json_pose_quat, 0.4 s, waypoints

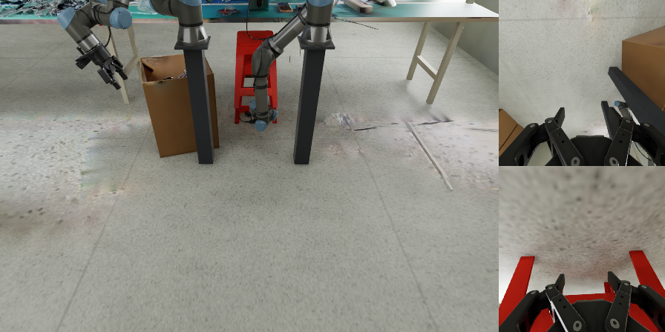R 432 -6 -691, 68 1 -73, -1 100 0, 87. L -359 557 -50, 0 -45 -89, 100 0 0, 88. Camera -1612 -3 553, 76 2 -64, 1 -100 -1
{"right": {"position": [0.432, -0.006, -0.691], "rotation": [0.367, -0.006, 0.930, 0.003], "gripper": 0.087}, "left": {"position": [-0.359, 0.557, -0.050], "rotation": [0.163, 0.687, 0.689, -0.164], "gripper": 0.088}}

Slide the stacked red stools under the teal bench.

{"right": {"position": [0.444, -0.006, -0.689], "rotation": [0.367, -0.004, 0.930, 0.003]}, "left": {"position": [-0.358, 0.556, -0.051], "rotation": [0.163, 0.688, 0.688, -0.165]}}
